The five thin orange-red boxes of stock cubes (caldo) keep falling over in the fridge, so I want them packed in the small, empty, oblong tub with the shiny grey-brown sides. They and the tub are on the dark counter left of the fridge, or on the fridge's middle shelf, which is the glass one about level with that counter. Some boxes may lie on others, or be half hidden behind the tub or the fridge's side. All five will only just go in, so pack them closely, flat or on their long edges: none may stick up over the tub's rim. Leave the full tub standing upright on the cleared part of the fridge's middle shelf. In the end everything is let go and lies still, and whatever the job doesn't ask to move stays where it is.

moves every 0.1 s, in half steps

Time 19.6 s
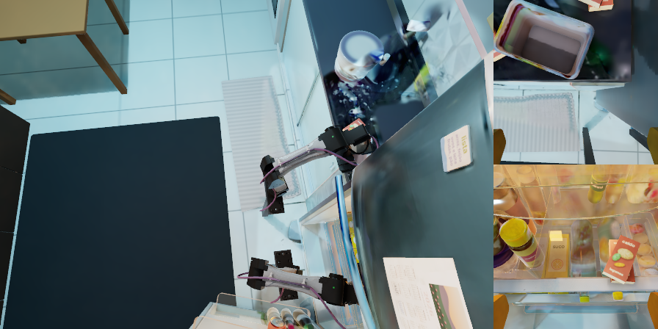C571 R618765230582556512513502401093 L602762348549587509515501401093

R527478476501516480492
R551456450502534461492
R560480428508548456484
R556496417511556454484
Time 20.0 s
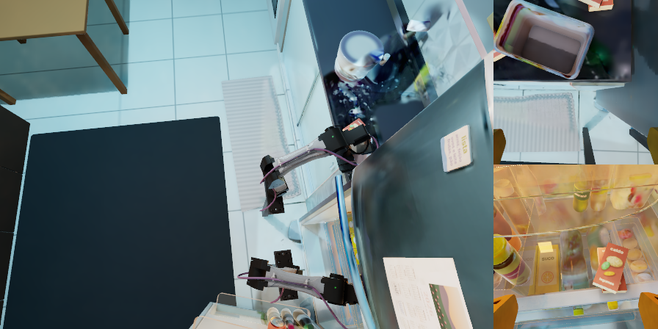C571 R623768225587550502501503400076 L602762348549587509515501401093

R538514419517558453487
R527514425519558449495
R524530432514554455500
R527548435511552466500
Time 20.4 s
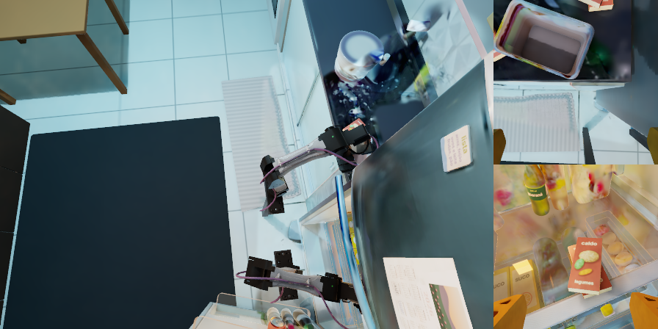C571 R626783215589542482475511404068 L602762348549587509515501401093

R549552452498540484500
R570550469488530500500
R583520489482518503500
R580498496480514501500
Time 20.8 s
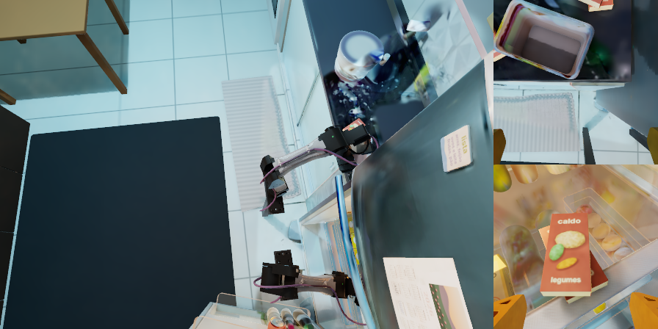C571 R632800213581551471464505407068 L602762348549587509515501401093

R563466501485508494500
R552462506491502493500
R531472503495500495500
R520478501497500494500
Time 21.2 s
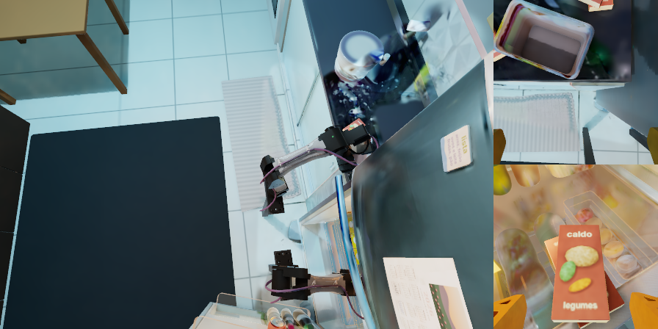C571 R639800214579552468463500407068 L602762348549587509515501401093

R514478500497502494500
R514476500497502492500
R514476500497502492500
R514476498497502492500
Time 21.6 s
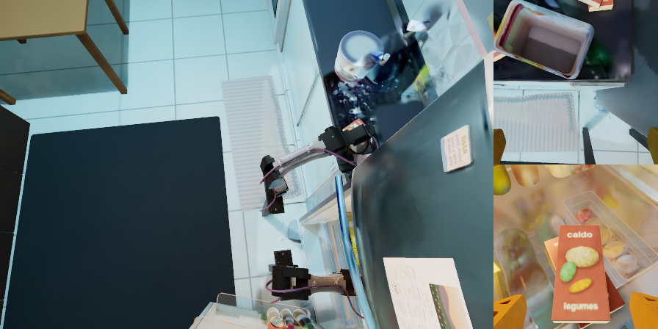C571 R639800214579551468463499407068 L602762348549587509515501401093

R512478498497500494500
R510482499
R506488499
R504496499
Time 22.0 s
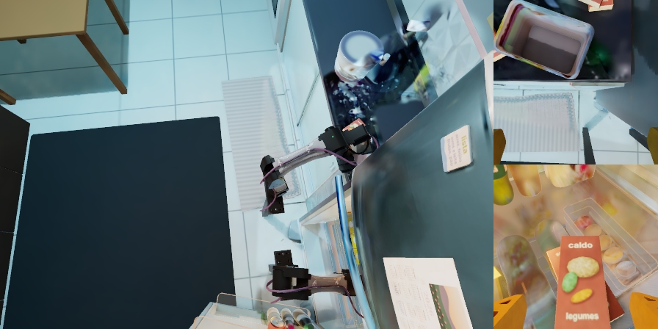C571 R641797214580550467462499407068 L602762348549587509515501401093

hold
hold
hold
hold
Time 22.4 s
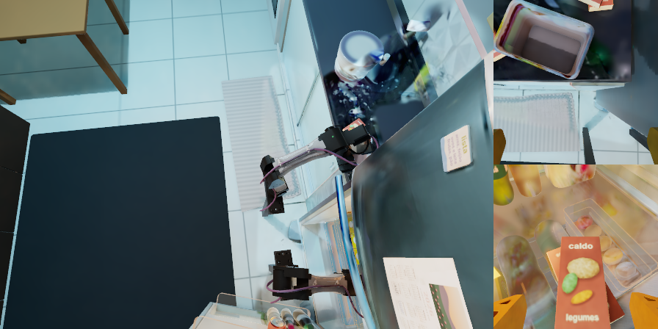C571 R641797214580549467462499407068 L602762348549587509515501401093

hold
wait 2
R505520495
R511538490
R510556488
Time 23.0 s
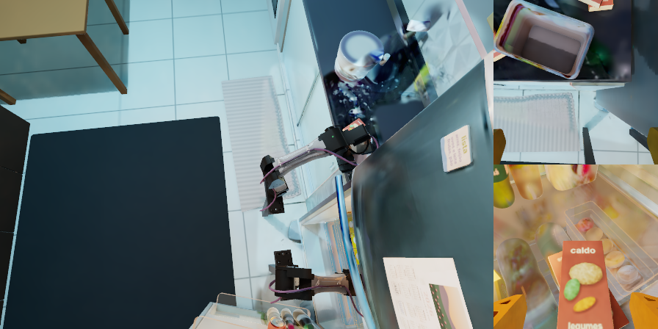C571 R643799214581548467463499407068 L602762348549587509515501401093

R505566491
R499556490
R497540492
R495524495
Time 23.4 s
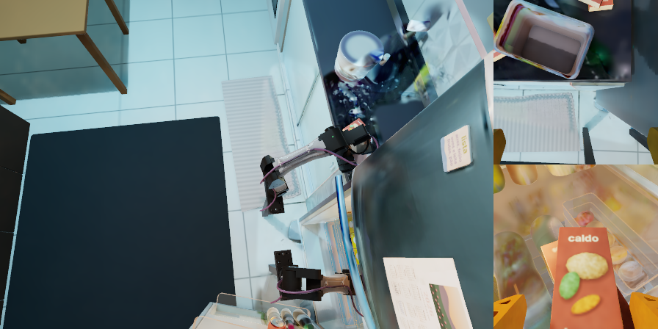C571 R644805213580549466462498407068 L602762348549587509515501401093

R493518495
R491520495
R489524496
R487526496
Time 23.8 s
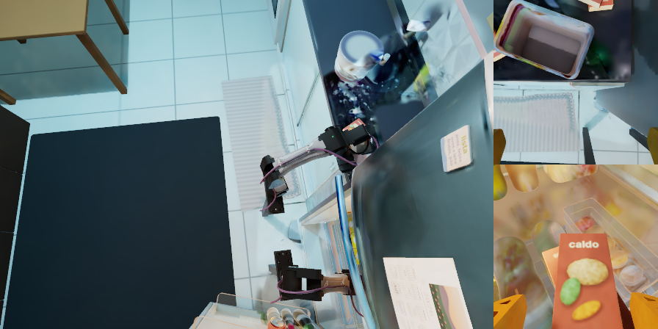C571 R644804213582547466462499407068 L602762348549587509515501401093

R487526496503500506500
R490524498
R494514501
R498506502
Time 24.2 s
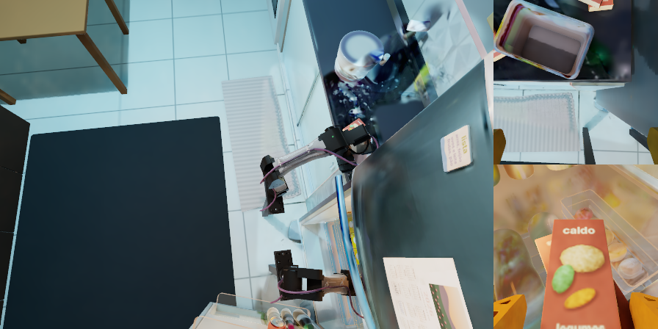C571 R643808212580549466462498407068 L602762348549587509515501401093

hold
hold
hold
R500500500500502500492
R500500500500502500492
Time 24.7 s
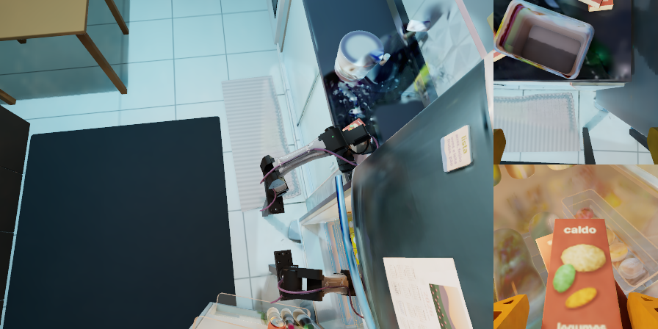C571 R643808212581549467463499407062 L602762348549587509515501401093

R500500500502502500484
R500500500500500500484
R500500500500500500484
R500500500500500500484
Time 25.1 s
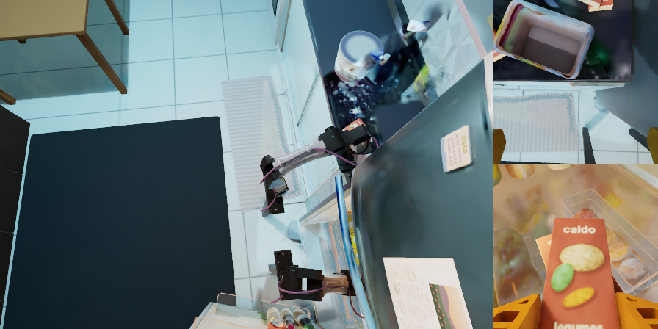C571 R643808212581549467463499407046 L602762348549587509515501401093

R500500500500500500484
R500500500500500500492
R500500500502500500492
R500500500502500500492
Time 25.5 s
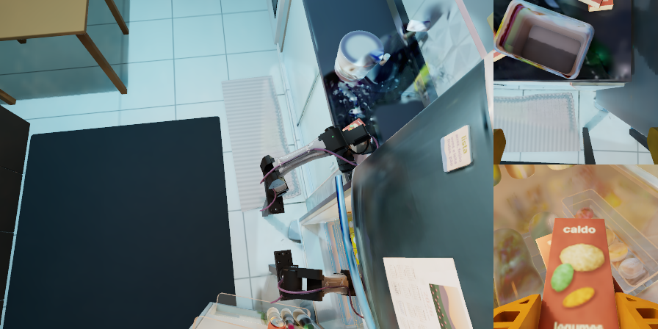C571 R643808212581549467463499407046 L602762348549587509515501401093

hold
R500486500
R500474500
R500466500
R500456500
R500458500
R500460500
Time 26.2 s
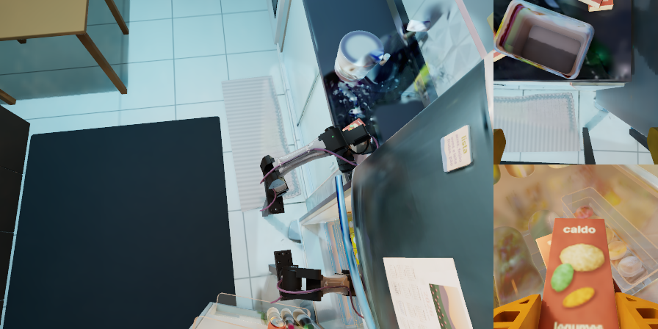C571 R643807212579551467463498407046 L602762348549587509515501401093

R500464500
R502462500499500494490
R504462499499500494490
R504466499499500494490
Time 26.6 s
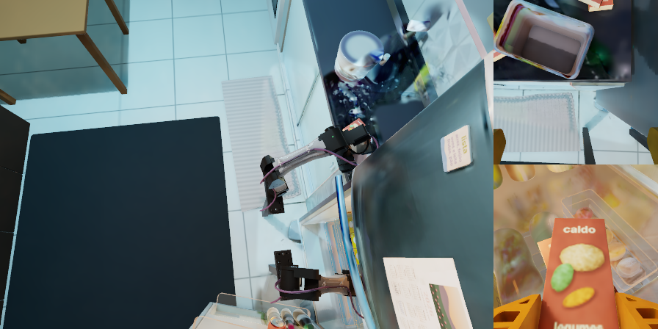C571 R643804212580550467463498407046 L602762348549587509515501401093

R504478499
R500494500
hold
hold
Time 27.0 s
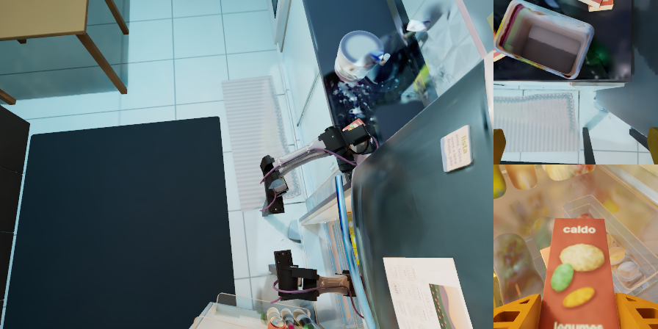C571 R643803212580550467463499407046 L602762348549587509515501401093

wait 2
R498496510500492498490
R495494521500482500490
R488496540500472500490
R480502556498464502490
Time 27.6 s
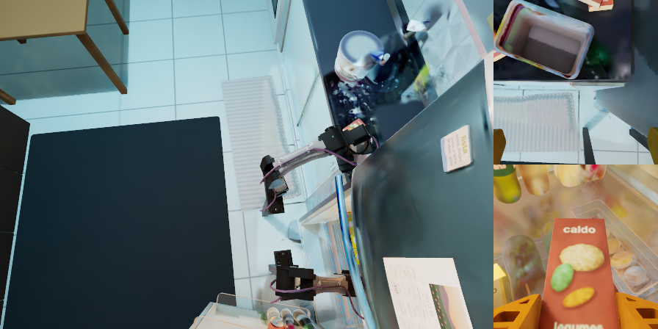C571 R643800214583548471467501406046 L602762348549587509515501401093

R474518571497458507490
R468536584496452511490
R468550586494452513490
R470554583496454511490
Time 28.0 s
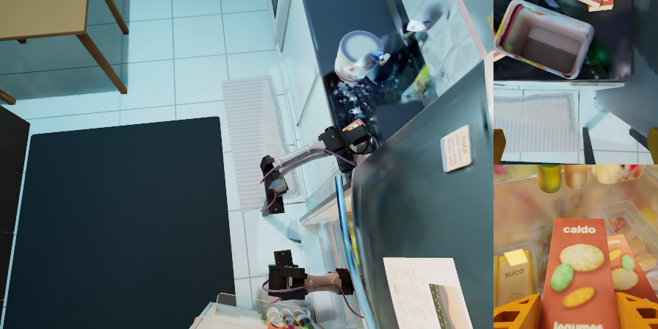C571 R640800224587548489487500401046 L602762348549587509515501401093

R476556566495466509490
R480554554497476507490
R487546536496484503490
R495536523495490497490
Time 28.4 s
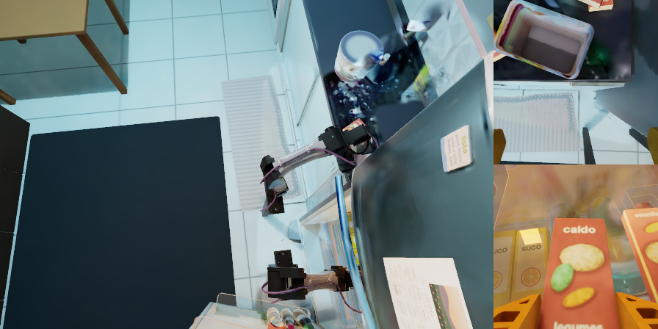C571 R636807231585552497497500400046 L602762348549587509515501401093

R502528514495492495490
R504528514495492497490
R504524512496494499490 L527486534507470481492
R502522512498494498490 L555470571514438461492
